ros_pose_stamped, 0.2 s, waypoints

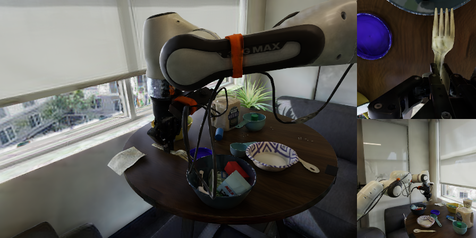R 721 288 103, 10 -3 -99, -13 99 -4, 11. Camera 298 622 412, 69 -62 -38, -69 -72 -8
pose: {position: {x: 0.7208, y: 0.2884, z: 0.1029}, orientation: {x: -0.066, y: 0.996, z: -0.017, w: 0.050}}
gripper: {position: 0.0115}

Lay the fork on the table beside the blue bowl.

pose: {position: {x: 0.7067, y: 0.3653, z: 0.1022}, orientation: {x: -0.119, y: 0.988, z: -0.033, w: 0.091}}
gripper: {position: 0.0000}
